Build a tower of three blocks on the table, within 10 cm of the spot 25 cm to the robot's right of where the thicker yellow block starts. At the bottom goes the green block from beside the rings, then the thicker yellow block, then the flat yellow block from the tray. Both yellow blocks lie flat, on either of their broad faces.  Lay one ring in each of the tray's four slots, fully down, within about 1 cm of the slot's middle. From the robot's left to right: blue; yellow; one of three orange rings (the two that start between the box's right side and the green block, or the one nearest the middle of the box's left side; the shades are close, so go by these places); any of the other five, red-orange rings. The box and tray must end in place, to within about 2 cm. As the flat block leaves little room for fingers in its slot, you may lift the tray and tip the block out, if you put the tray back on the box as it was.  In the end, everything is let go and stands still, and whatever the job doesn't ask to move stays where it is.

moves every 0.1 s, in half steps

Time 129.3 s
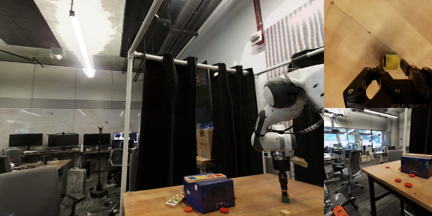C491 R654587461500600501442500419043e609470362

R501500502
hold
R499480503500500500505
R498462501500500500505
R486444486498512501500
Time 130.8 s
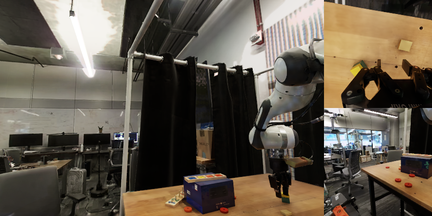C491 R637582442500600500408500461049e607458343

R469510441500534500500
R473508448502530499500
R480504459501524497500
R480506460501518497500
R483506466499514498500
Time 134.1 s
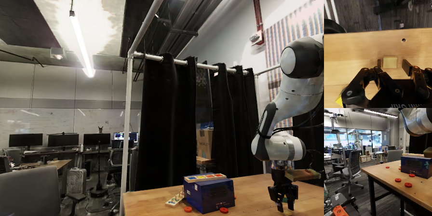C491 R631591431500600500402500478049e608456338

R503516507
R501514508
R501514508500496500492
R501512508500496500492
R501512508500496500493
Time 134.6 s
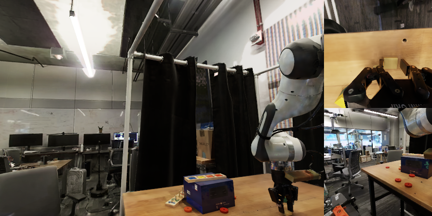C491 R631592431501600500402501478041e607456339

R501508508
R501504508
R503500507
R502498506
R503496503
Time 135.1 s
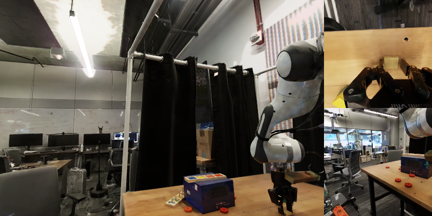C491 R631593432501600500403501477040e606457340

hold
hold
R501498497498500501460
R499500496498500501460
R499500496498500501462
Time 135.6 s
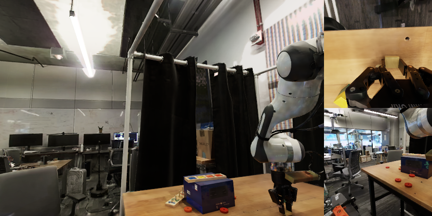C491 R631593432501600501403501477032e607457341

R499500496498500501469
R499500496498500501469
R499500496498500501469
hold
hold
hold
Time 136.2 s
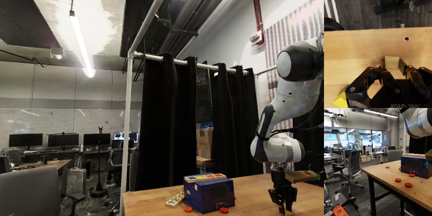C491 R631593432501600500403501477032e607457341

hold
R503480503
R505460509500502500490
R518438523500518500490
R528422534502534499490
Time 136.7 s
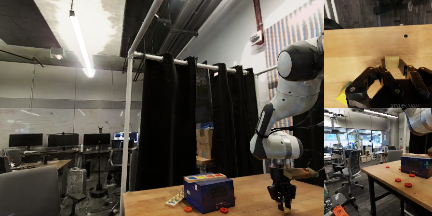C491 R632589434499600499402499480032e607457340

R537420541501546497490
R543424543501554497490
R544436547500556496490
R546444551500558496490
R550458556499560496490
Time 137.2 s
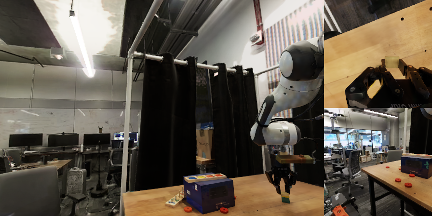C491 R639576442498600500401498511031e608457340

R552472561499560496490
R555488569498560494490
R556500573498560494490
R553512570496556495490
R549518565496550495490
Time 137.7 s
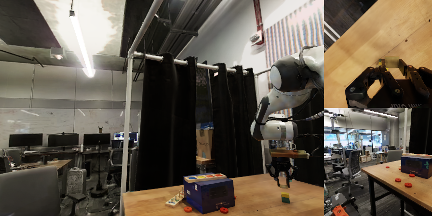C491 R647573452497600501410497543031e607461349

R539516549498538494490
R531518542497528493490
R526518533498522494490
R522516528499520496490
R520518524499516496490
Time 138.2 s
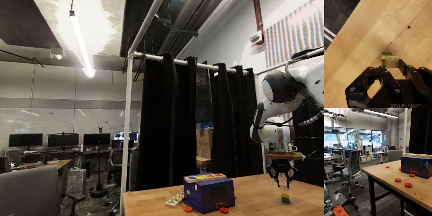C491 R651577458498600500416499554031e605466357

R518518519499512496490
R515518516499510496490
R510512513499508496490
R507514512499508496490
R506514510500506496490
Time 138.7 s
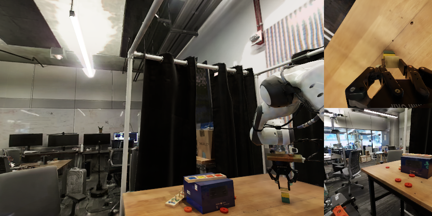C491 R653580460499600499417500556031e605468360

R506514510501506497490
R505510509501506497490
R506506510501506497490
R506502510501506497490
R506500510503506497490
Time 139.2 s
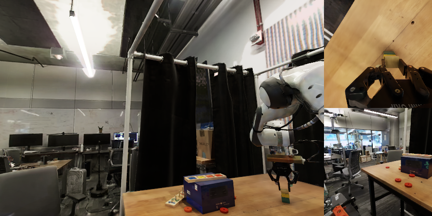C491 R653581460499600499417500556031e605469361

R505500509501504497490
R504502509501504497490
R504502509501504497490
R503502507
R504502505
hold
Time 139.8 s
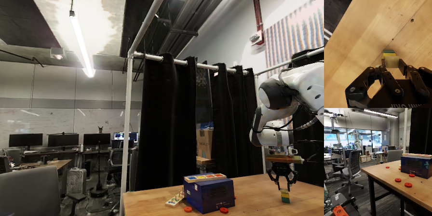C491 R653581461499600499418500558031e605470362

hold
hold
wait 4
R499504498
R501510497
R501512497
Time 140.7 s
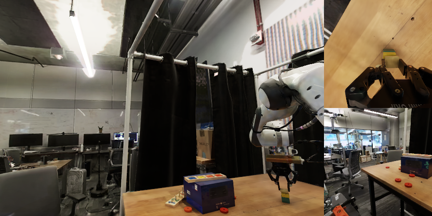C491 R654581461500600500418500558031e605470362

R501516497
R499512498
R499508498
R499504496
R499502496
R499502496
R497502497
R497502497
R499502496
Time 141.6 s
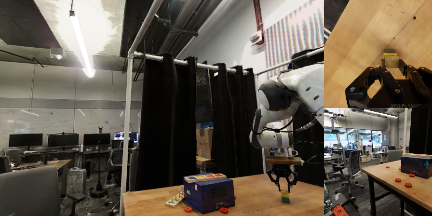C491 R654583461500600499419501558031e605470363

R499502496500500500518
R499502496500500500518
R499502496500500500518
R499500498500500500511
R498496501
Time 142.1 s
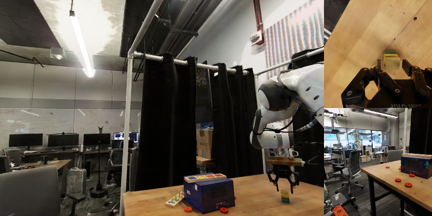C491 R654584461500600499419501558049e605470363

R498494501
R498476501
R498456501
R497430497
R496408491
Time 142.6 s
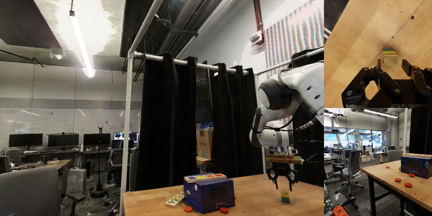C491 R654580462500600501419500558048e605469361

R495404482
R495408476
R495424472
R495436470495502498500
R495448470495502498500
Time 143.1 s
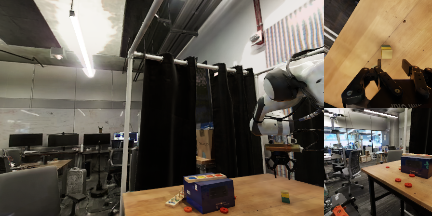C491 R653566461500600502418498557048e606464355

R495458470493502498500
R494466468493502498500
R496470467493502498500
R497476471495504498500
R499482475496504500500
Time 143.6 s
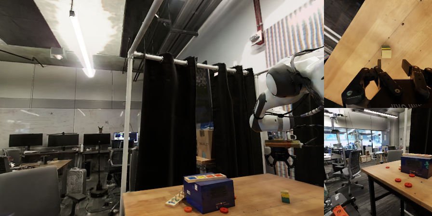C491 R652562459500600502418499557048e606463352

R499486477496502500500
R500488478495502498500
R498488479495502498500
R499488481495502498500
R498488484
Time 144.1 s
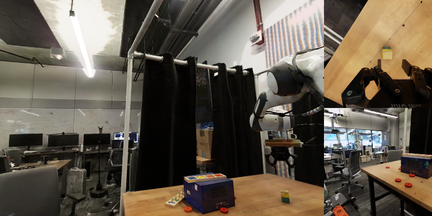C491 R652561457501600501418500558048e606462351

R499492487
R500496494
hold
hold
hold
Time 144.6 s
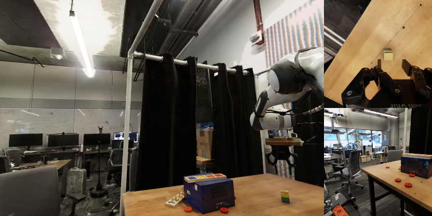C491 R652560456500600500419500558048e606461349

hold
hold
hold
hold
hold
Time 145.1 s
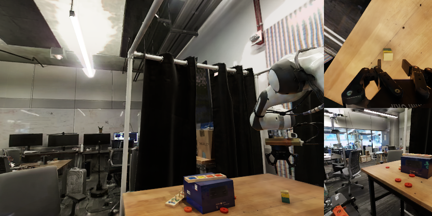C491 R652560456500600500419500558048e606461349

hold
hold
hold
hold
hold
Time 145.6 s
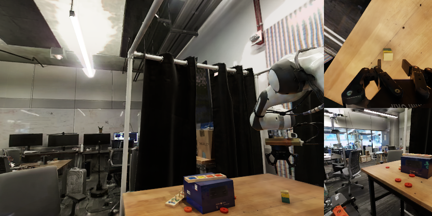C491 R652560456500600500419500558048e606461349

done
